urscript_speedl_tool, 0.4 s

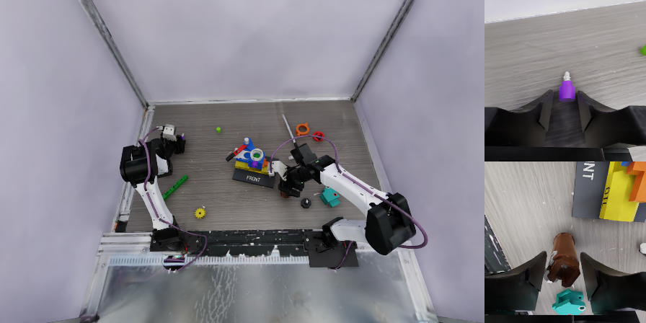R 159 876 364, -50 86 9, 16 -1 99, 59. L -344 936 649, 21 26 94, 98 1 -21, 44. Camera 956, -3 87 49, 100 3 0

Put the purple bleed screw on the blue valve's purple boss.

speedl(in_tool([0.000, -0.001, 0.001, 0.00, 0.00, 0.00]), a=5) # right
rq_move(84) # right
speedl(in_tool([0.000, 0.000, 0.000, 0.00, 0.00, 0.00]), a=5) # left
rq_move(139) # left
